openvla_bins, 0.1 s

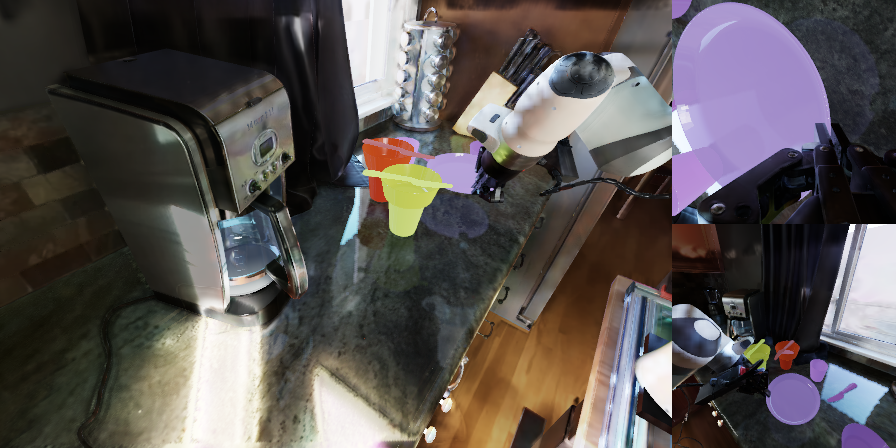R 318 -79 732, 3 31 95, 1 95 -31, 6. Camera 450, 1 -80 -61

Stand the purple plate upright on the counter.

128 132 131 128 128 128 1
